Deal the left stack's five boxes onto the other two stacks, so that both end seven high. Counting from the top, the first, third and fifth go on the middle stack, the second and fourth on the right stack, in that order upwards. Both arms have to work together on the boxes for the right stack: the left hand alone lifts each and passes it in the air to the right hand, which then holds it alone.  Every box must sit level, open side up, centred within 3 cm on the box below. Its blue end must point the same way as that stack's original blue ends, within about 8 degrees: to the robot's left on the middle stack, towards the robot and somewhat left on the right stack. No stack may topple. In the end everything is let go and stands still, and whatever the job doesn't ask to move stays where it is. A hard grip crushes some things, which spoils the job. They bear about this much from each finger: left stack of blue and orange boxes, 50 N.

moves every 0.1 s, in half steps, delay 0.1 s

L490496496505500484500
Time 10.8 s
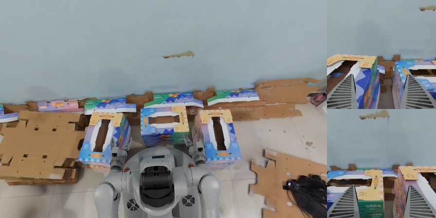C560 R546803373495537593600502504119e534751212 L419803368498536593600500503119e423749205

L482492491508498468500
L471496489508498462500
L466500490506498462500e490498499
L458506496496502466500e462506506
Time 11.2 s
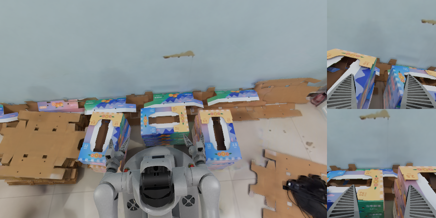C560 R546803373495537593600502504119e534751212 L415802366504532595597478503119e424749205

L456510498488508469500
L464512506477512483500
L465514512468516498500
L477510517467520510500
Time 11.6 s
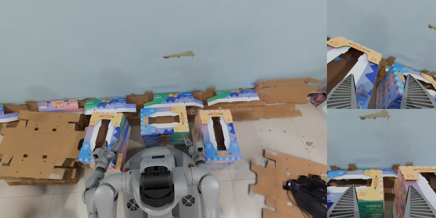C560 R546803373495537593600502504119e534751212 L404804366515544588592462504119e409752210

L483508519469522516500
L481508519469520518500
L479508519469520520500
L477508521471518525500e357418601
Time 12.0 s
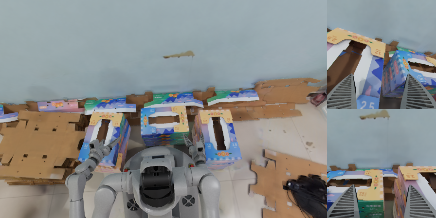C560 R546803373495537593600502504119e534751212 L401806368520562576595470500119e388754222

L477506521475516525500e375386594
L487510511481512517500
L492512508485510511500
L494512508490506507500
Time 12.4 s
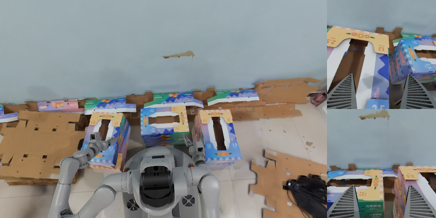C560 R546803373495537593600502504119e534751212 L397807371517575564598482495119e368739238

L494510508492506508500e472446539
L496510506492506508500e476446535
L500512502490506505500
L496510504492504506500
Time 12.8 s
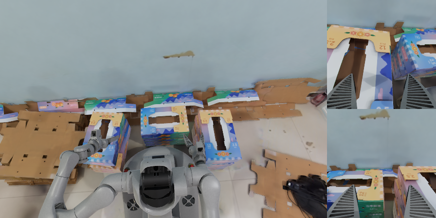C560 R546803373495537593600502504119e534751212 L396809373516580558599486491119e362731246

L494508506492504506500
L498508502494502504500
L498504500e496480510
Le498484502
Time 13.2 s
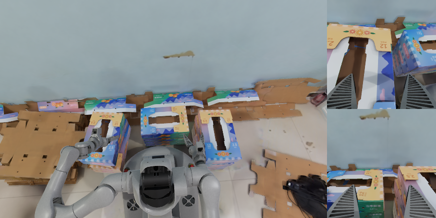C560 R546803373495537593600502504119e534751212 L395810374515582555599489490119e360728251

hold
hold
hold
hold
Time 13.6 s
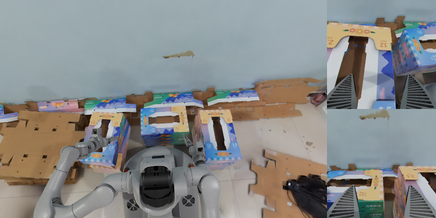C560 R546803373495537593600502504119e534751212 L396810373515583554599489490119e360726252

L501522522
L500546540502502502500
L502532532
L507524526
L507534528
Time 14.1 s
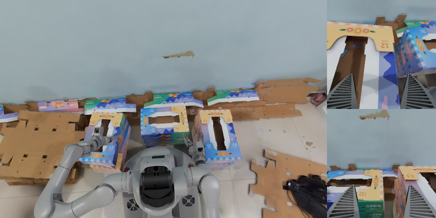C560 R546803373495537593600502504119e534751212 L396818379514582555599489490119e359726257

L507530526
L505518520
L503508510500500500494
L500502504500500500494
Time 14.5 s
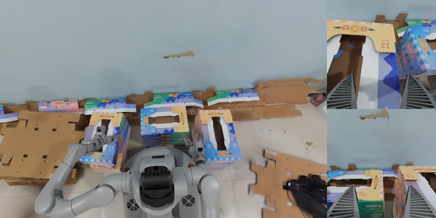C560 R546803373495537593600502504119e534751212 L397823382515582555599490490117e358726262

L500500502500500498488
L502500500500500498488
L498502500500500500488
L498502500500500500488
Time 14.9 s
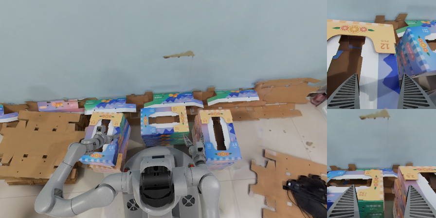C560 R546803373495537593600502504119e534751212 L397823383515582555599489489099e358726262

L500500500500500500488
L498500500500500500488
L498502500500500500494
L500502500500500500494
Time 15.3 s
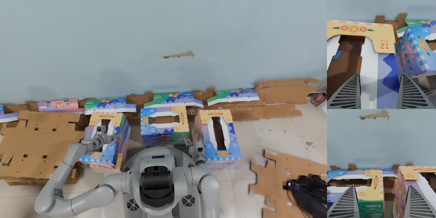C560 R546803373495537593600502504119e534751212 L397823383515582555599489489094e358726262

L500500498500500500494
L500500498500500500504
L500492498
L500484500
L502470498
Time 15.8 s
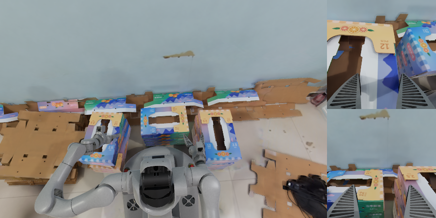C560 R546803373495537593600502504119e534751212 L396821383515582555599489490094e358726262

L504458500
L504450500
L504446500
L504466498
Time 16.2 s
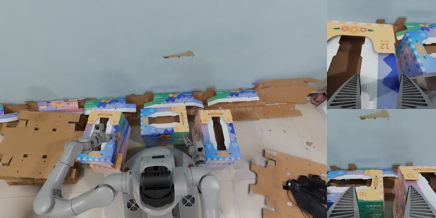C560 R546803373495537593600502504119e534751212 L396813383515582555599489490094e358725261

L504488498e500508500
L506498498
L506496500
L504498500
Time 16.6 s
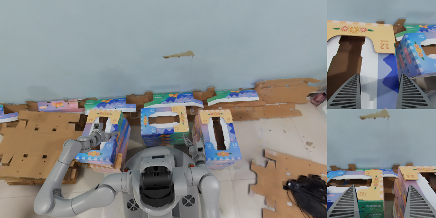C560 R546803373495537593600502504119e534751212 L396811383515582555599489490094e358725261

L504498498
L504498498
hold
hold
hold
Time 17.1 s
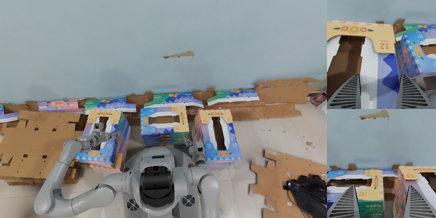C560 R546803373495537593600502504119e534751212 L397811383515582555599489489094e358725259

hold
L506476494502498498500
L513454487506498496500
L531432472514496491500
L550416458521492485500
L564414461527494481500
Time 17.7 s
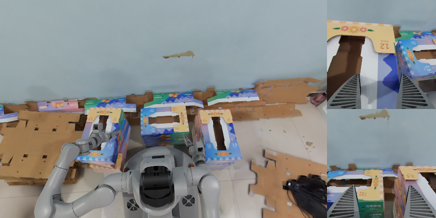C560 R546803373495537593600502504119e534751212 L402799379518577561598485490094e361728252

L570416469531496480500
L576422494533504480500
L579428514535508484500e553572447
L572448534531512490500e529562485
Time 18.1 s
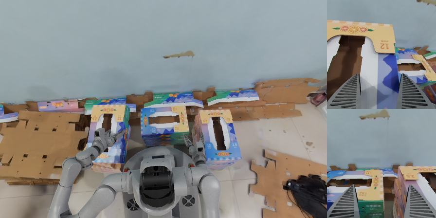C560 R546803373495537593600502504119e534751212 L417784375527560575596476485094e370740235

L564464543526516493500
L554472547522518495500
L552478551520520499500
L547486556518520501500
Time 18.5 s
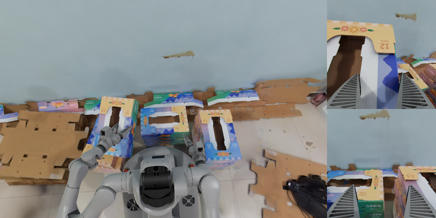C560 R546803373495537593600502504119e534751212 L431779383540545580592476467094e372751238

L547488556518520501500
L547494556516522503500
L549500557514524507500e462486580
L545500554512524507500e462478582
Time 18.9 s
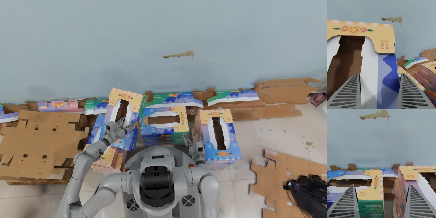C560 R546803373495537593600502504119e534751212 L440779392550539577586481454094e368754249

L545504552510526508500
L547508552509528510500
L542506548509524510500
L544506544507524512500
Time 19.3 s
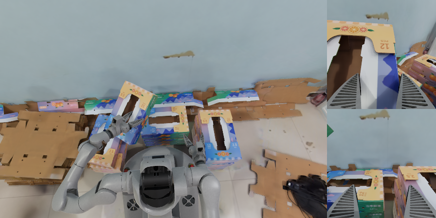C560 R546803373495537593600502504119e534751212 L451782402563539568576489436094e361747269

L550512543505528514500
L536504538505524514500
L534500536505524516500
L551510531503530518500e507498602
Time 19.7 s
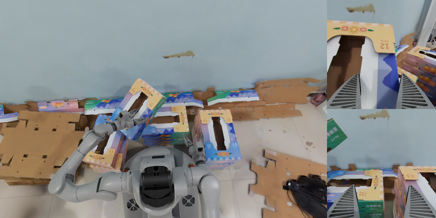C560 R546803373495537593600502504119e534751212 L462790406571545554563493423094e358740287

L530486536507520514500e510526573
L540480532503520512500
L555512515495528516500
L537494520499520512500
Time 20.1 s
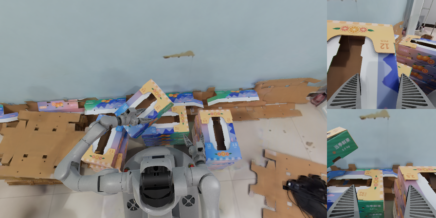C560 R546803373495537593600502504119e534751212 L471796408574555539548497413094e361742303

L541486520501518512500
L554520503495526518500
L544506504495520512500
L542500508497518512500
